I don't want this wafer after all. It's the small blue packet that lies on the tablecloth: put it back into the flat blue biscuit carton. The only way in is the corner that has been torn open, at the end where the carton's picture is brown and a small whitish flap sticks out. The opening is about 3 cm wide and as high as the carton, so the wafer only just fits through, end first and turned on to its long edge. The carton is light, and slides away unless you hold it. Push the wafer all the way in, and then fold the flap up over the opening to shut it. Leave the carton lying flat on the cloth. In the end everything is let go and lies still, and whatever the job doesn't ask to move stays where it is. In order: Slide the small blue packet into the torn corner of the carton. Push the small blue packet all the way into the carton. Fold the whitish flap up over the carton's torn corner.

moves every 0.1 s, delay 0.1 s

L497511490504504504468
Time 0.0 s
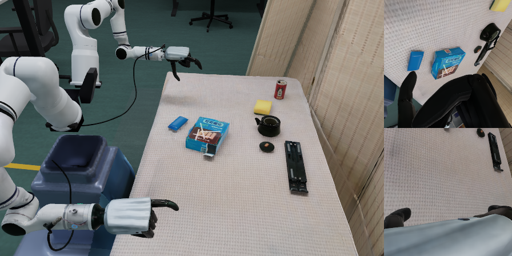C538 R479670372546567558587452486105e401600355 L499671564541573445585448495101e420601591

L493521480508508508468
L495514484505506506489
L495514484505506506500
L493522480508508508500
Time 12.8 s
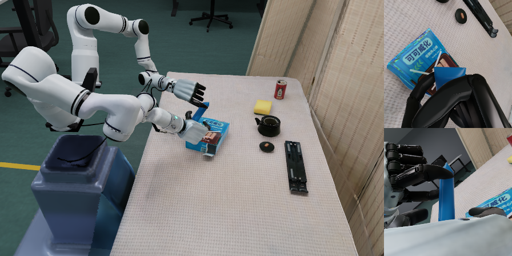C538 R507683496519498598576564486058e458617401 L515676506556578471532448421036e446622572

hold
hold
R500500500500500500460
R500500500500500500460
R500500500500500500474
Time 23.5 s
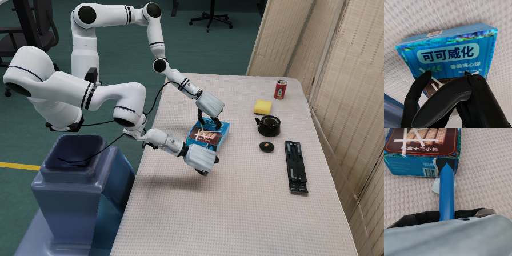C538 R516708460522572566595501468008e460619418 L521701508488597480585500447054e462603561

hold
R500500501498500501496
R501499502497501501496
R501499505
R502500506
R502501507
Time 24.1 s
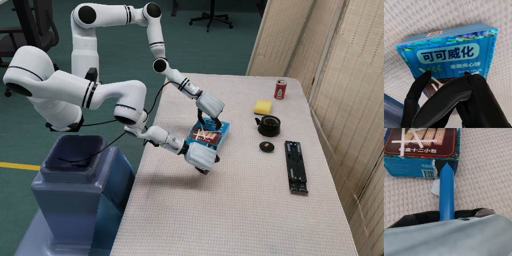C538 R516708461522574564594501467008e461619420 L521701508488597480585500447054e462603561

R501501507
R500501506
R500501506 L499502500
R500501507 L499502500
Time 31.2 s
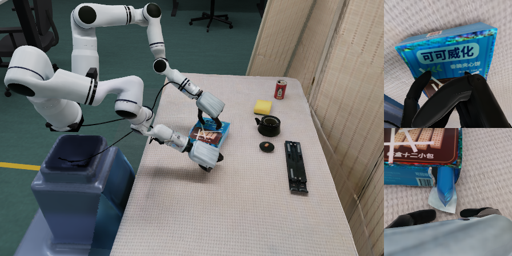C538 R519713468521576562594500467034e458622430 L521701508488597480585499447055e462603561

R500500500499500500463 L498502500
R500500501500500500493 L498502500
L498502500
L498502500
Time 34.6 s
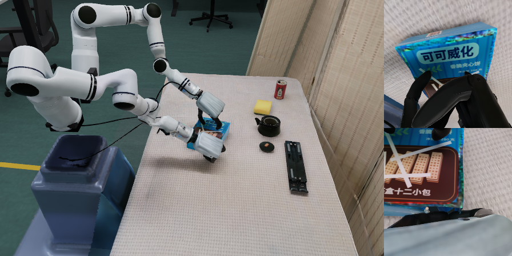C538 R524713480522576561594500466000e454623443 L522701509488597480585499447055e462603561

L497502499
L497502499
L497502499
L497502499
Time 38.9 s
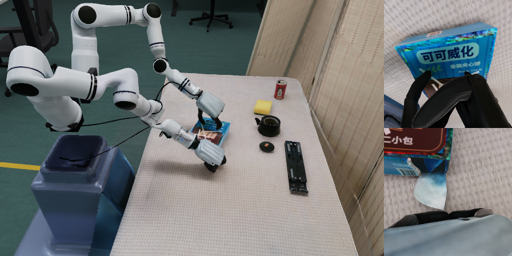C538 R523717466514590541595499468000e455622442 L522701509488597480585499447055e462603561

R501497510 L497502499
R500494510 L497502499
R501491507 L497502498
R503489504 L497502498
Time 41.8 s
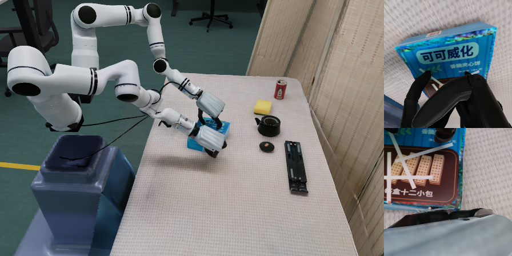C538 R524708479517584552595499470000e456617444 L522701509489597480585499448055e462603561

R501501504 L497502498
R501500504 L497502498
R500500506 L497502498
R500500500500500500500 L497502498
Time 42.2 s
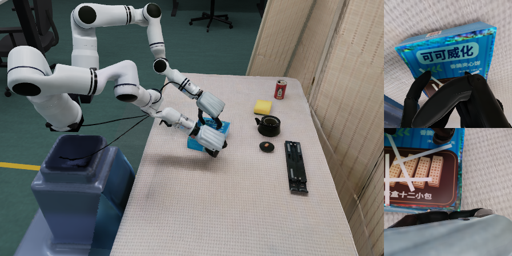C538 R525709480518584551595499469000e455618445 L522701509489597480585499448055e462603561

L497502498
L497502498
L497502498
L497502498
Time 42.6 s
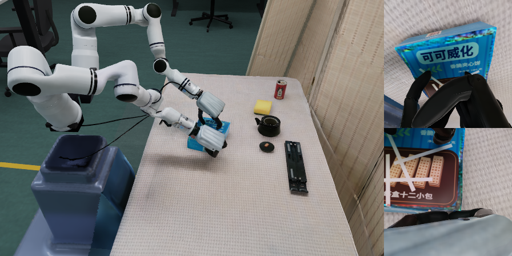C538 R524709480518584551595499469000e455617445 L522701509489597480585499448055e462603561

R496498487500500500540 L497492499
R491495473500500500540 L497481499
R491493462499501499534 L501473500
R496494474499501499517 L505479501
R492493477498500500508 L506481505
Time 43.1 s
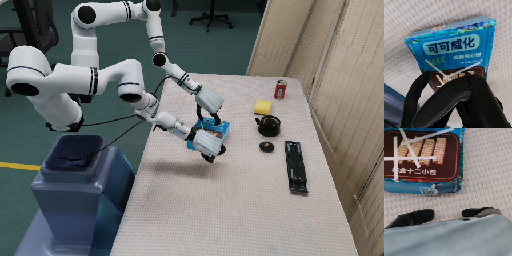C538 R520707470517584552595499469041e460613437 L520696509486597480585501447055e462596561

R486490474 L507478509
R486489468 L508475511
R492492477 L506482507
R493493482 L506485507
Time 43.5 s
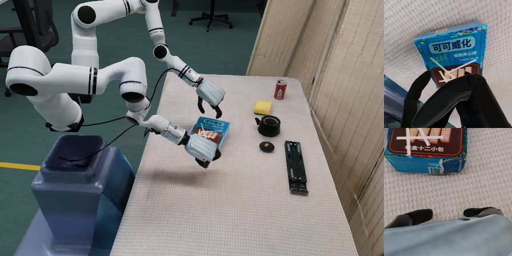C538 R515704461517584551595500469044e463608431 L521689512486597480585501447055e460590564

R492493484 L505486508
R493494483 L507486509
R495495487 L505489506
R496496489 L505490505
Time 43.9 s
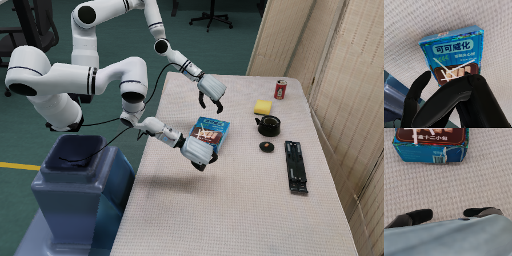C538 R511702455517584551595500469044e464606427 L522685515486597480585501447055e458586566

R497497491 L504491504
R497497492 L504492503
R497497493 L504493502
R498497493 L504493503
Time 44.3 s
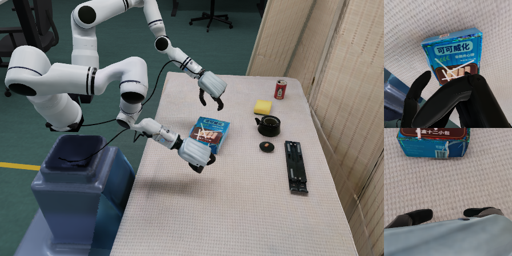C538 R509701452517584551595499469044e465605424 L523683517486597480585501447055e457584567

R498498493e500502492 L504492503
R499498494e500502493 L504493502
R500499497 L504495500
L503496500
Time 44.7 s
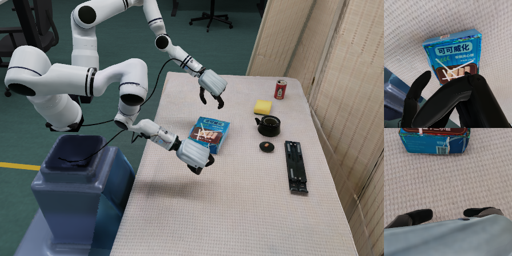C538 R508700450517584551595499469044e465605422 L523682518486597480585501447055e456583567

L503496500
L504496500
L504496500
L503497500
L502497501
hold
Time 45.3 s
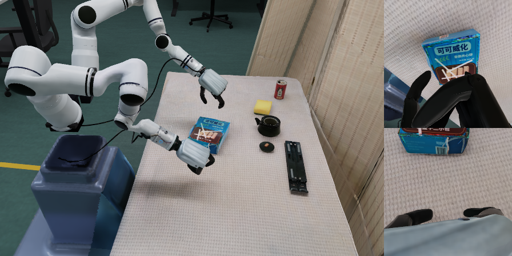C538 R508700449517584551595499469044e465605422 L524681518487597480585500447056e456583567

hold
hold
hold
hold
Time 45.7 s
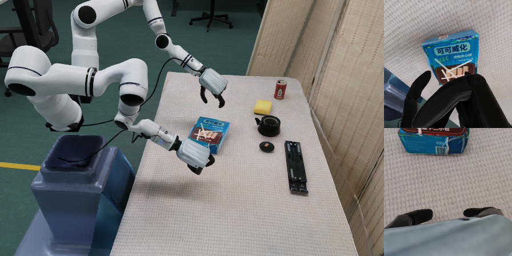C538 R508700449517584551595499469044e465605422 L524681518488597480585500447056e456583567

hold
hold
hold
hold
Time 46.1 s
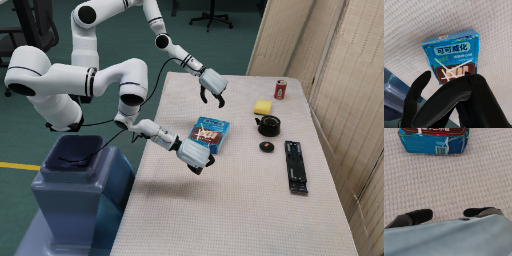C538 R508700449517584551595499469044e465605422 L524681518487597480585500447056e456583567

hold
hold
hold
hold
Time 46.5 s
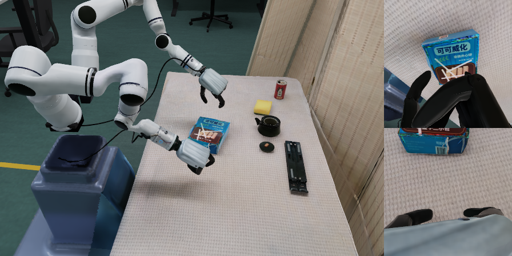C538 R508700449517584551595499469044e465605422 L524681518487597480585500447056e456583567

done
